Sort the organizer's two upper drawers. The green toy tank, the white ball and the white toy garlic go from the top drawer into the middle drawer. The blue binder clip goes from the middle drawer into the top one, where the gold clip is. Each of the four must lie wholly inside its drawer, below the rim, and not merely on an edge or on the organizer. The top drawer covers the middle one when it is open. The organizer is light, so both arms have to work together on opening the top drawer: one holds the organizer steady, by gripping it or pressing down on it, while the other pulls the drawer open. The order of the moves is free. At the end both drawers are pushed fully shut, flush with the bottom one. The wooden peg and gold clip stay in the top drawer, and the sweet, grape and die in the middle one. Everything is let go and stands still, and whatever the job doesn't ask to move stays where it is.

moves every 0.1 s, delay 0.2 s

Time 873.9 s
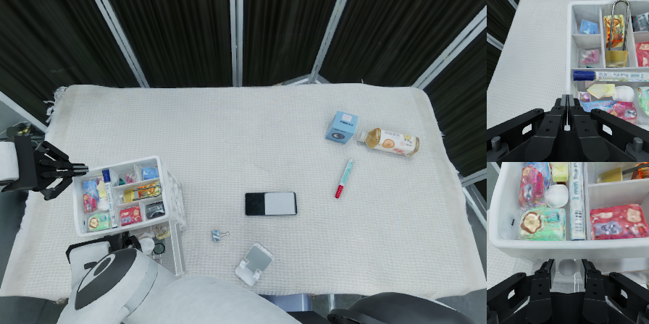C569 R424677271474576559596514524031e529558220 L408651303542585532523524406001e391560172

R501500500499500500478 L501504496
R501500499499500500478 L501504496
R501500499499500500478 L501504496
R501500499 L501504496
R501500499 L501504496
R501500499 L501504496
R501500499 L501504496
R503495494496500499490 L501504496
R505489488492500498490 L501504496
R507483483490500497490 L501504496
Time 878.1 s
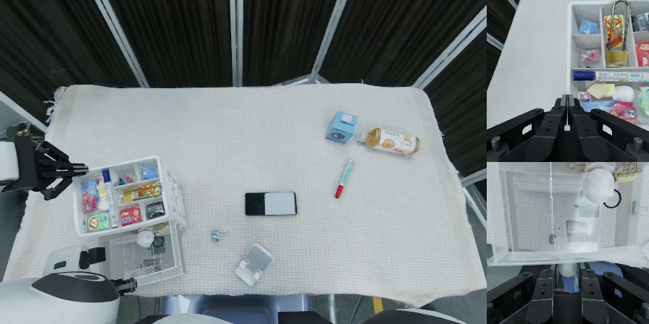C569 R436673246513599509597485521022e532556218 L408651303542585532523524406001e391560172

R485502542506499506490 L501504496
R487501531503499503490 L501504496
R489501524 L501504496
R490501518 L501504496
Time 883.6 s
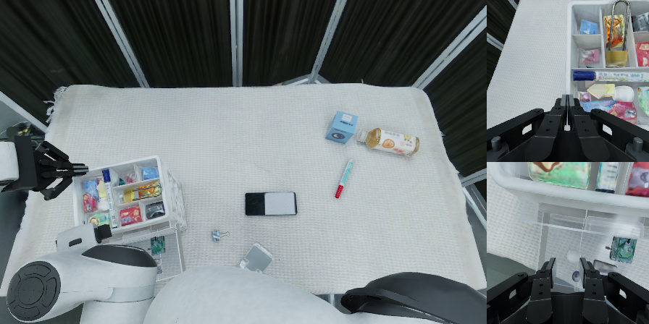C569 R429674254489599509594508532029e534556220 L408651303542585532523524406001e391560172

R542461529494507491500 L501504496
R544477539495504494500 L501504496
R544488546495501496500 L501504496
R532496532496500498500 L501504496
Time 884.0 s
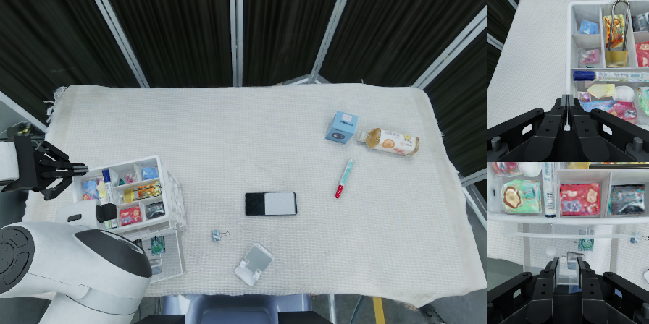C569 R440660263497600506597501523022e538551207 L408651303542585532523524406001e391560172

R520500515496499498500 L501504496
R508500499497499498500 L501504496
R502500491497498498500 L501504496
R500499490497498499500 L501504496
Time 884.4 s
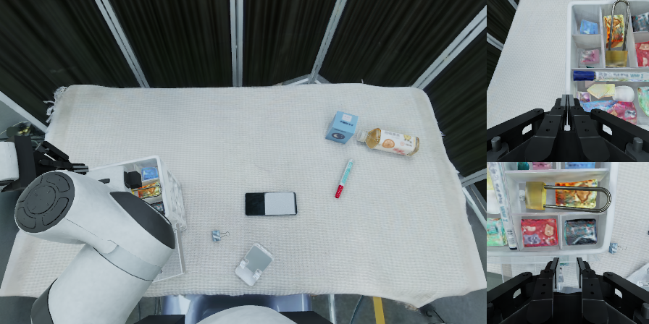C569 R448659274498600505598500521022e539551206 L408651303542585532523524406001e391560172

R501499491497498499500 L501504496
R501499493497498499500 L501504496
R501498497 L501504496
R501498499 L501504496
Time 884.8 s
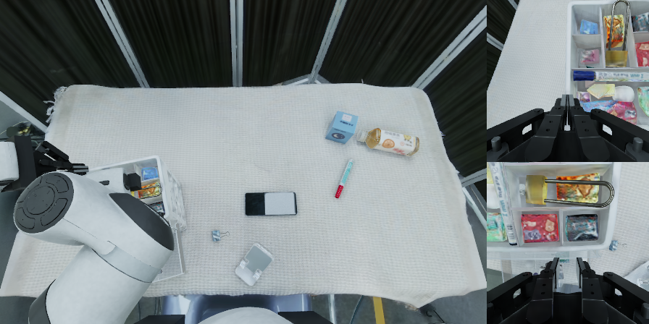C569 R448660271499600503597500522022e539551206 L408651303542585532523524406001e391560172

L501504496
L501504496
L501504496
L501504496
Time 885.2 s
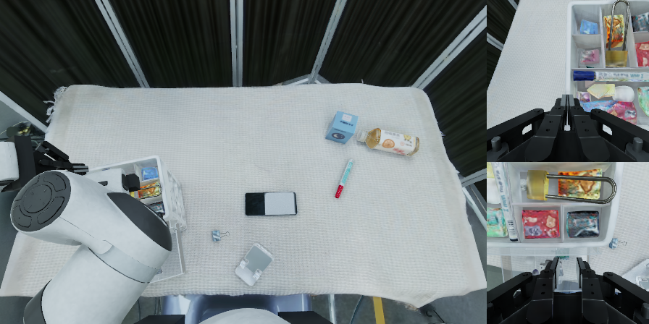C569 R448659271499600502597500523022e539551206 L408651303542585532523524406001e391560172

L501504496
L501504496
L501504496
L501504496
L501504496
L501504496
R500510500501501500500 L501504496
R499520500 L501504496
R500528500 L501504496
R498534501 L501504496
R495534500 L501504496
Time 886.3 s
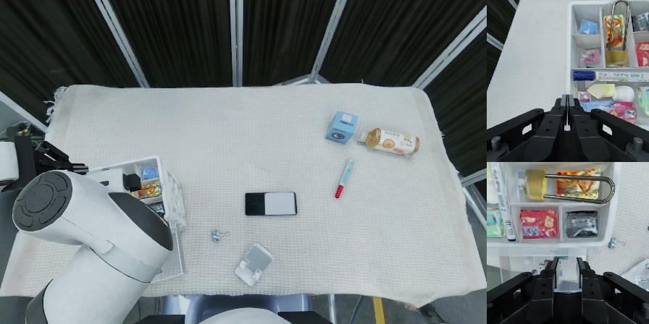C569 R449661271501600503597499523022e540551207 L408651303542585532523524406001e391560172

R493533499 L501504496
R491526498499502502500 L501504496
R491519499 L501504496
R492514499 L501504496
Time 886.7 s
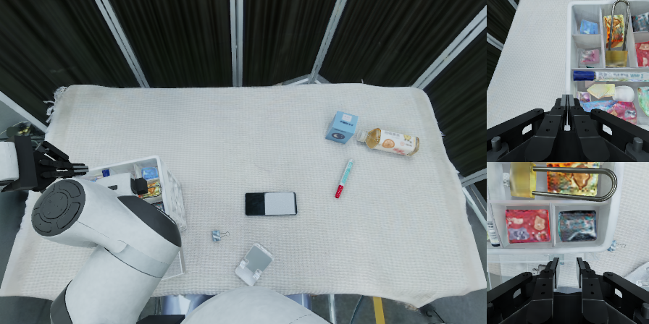C569 R450667271501600503597498523022e540552211 L408651303542585532523524406001e391560172

R492511500 L501504496
R492510500 L501504496
R492510500 L501504496
R493510499 L501504496
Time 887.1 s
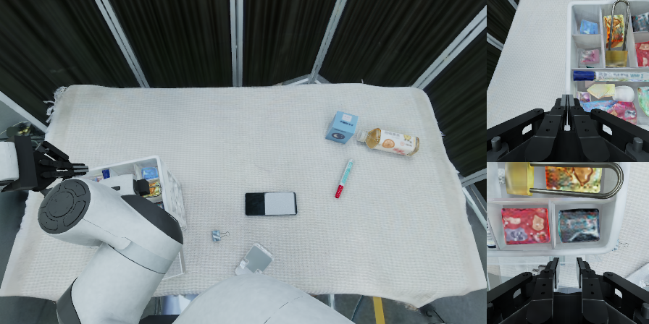C569 R450668271501600502598499522022e540552213 L408651303542585532523524406001e391560172

R495509498 L501504496
R497508497 L501504496
R497508496 L501504496
R497508496 L501504496
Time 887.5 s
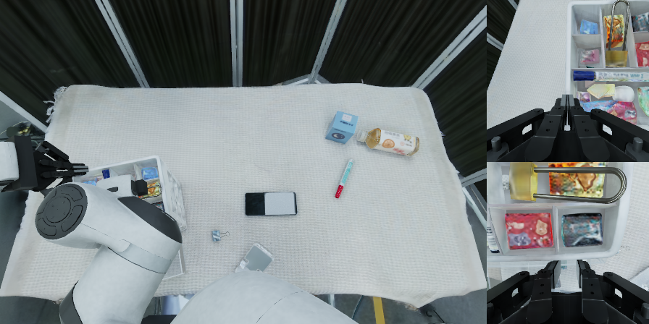C569 R449668272500600505598498521022e540552213 L408651303542585532523524406001e391560172

R497508496 L501504496
R497508496 L501504496
R497508496 L501504496
R497508496 L501504496
R497508496 L501504496
R497508496 L501504496
R498509494 L501504496
R498509491 L501504496
R500509485496500501500 L501504496
R501510478495500501500 L501504496
R505510462494500500500 L501504496
R508510447492500500500 L501504496
R512510435492499499500 L501504496
R515510431493498499500 L501504496
R517508436495498498500 L501504496
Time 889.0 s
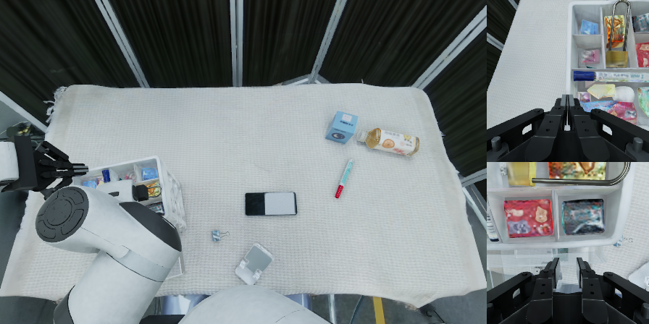C569 R449668266500600500598500520022e539552209 L408651303542585532523525406001e391560172

R518507443497498498500 L501504496
R514507459 L501504496
R511507473 L501504496
R509507485 L501504496
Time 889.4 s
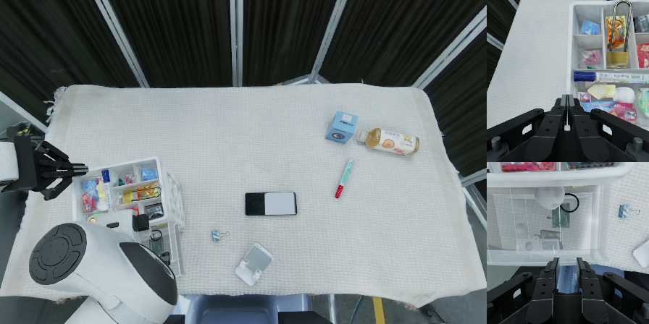C569 R452668249501600496598500521022e537550192 L408651303542585532523525406001e391560172

R508507492 L501504496
R507506494497499500500 L501504496
R507506494497499500500 L501504496
R507507494 L501504496
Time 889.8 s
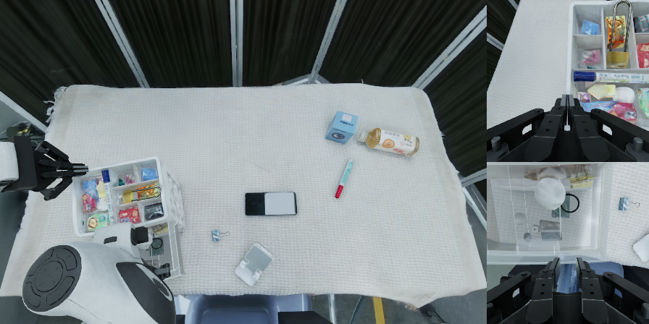C569 R452668247501600496598500521022e537550187 L408651303542585532523525406001e391560172

R507507494 L501504496
R507507494 L501504496
R507507494 L501504496
R507507494 L501504496
R507507494 L501504496
R507507494 L501504496
R507507494 L501504496
R507495496 L501504496
R507484498 L501504496
R509476501498502499500 L501504496
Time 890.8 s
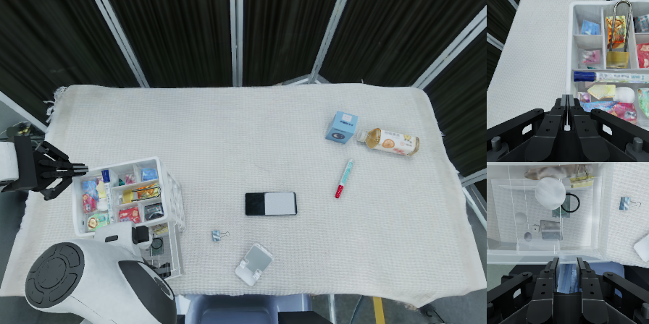C569 R452668247501600496598500521022e537550187 L408651303542585532523525406001e391560172

R509469506500504499500 L501504496
R513471512501510499507 L501504496
R518476516501515499507 L501504496
R528483521501523499515 L501504496
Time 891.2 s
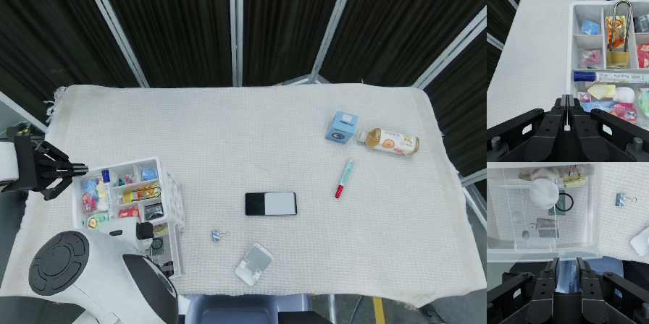C569 R454664248501600493599500517023e538550184 L408651303542585532523525406001e391560172

R535489525500529498508 L501504496
R542493530500534498516 L501504496
R546495532500537497509 L501504496
R546496532500538497516 L501504496
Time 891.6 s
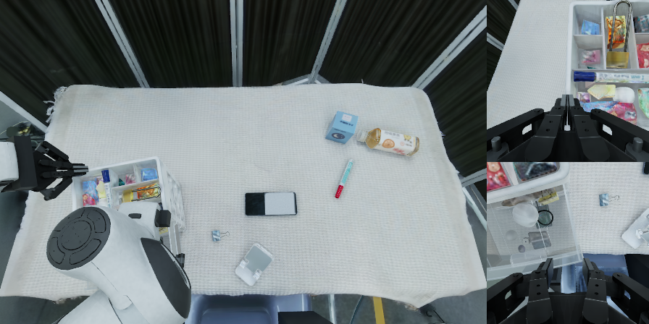C569 R462661255499600492600500492038e538551181 L408651303542585532523525406001e391560172

R545497530500539497508 L501504496
R539502525500539497512 L501504496
R534508521500539498506 L501504496
R526516516500539498507 L501504496
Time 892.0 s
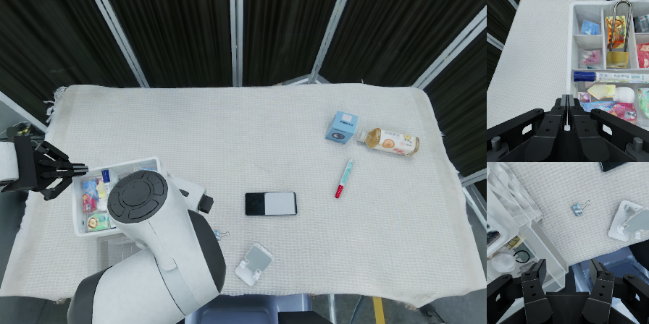C569 R475662265498600491589498455055e538551180 L408651303542585532523525406001e391560172

R520523514501539498500 L501504496
R514532510501539498500 L501504496
R508538506500538498500 L501504496
R504543504499538499500 L501504496
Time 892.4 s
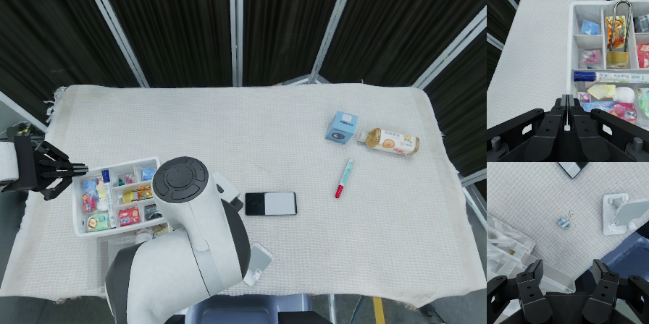C569 R482667269497600491568496427062e537551182 L408651303542585532523525406001e391560172

R501545504498539500500 L501504496
R499549505498539501500 L501504496
R499553506497538501500 L501504496
R497550505497527501500 L501504496
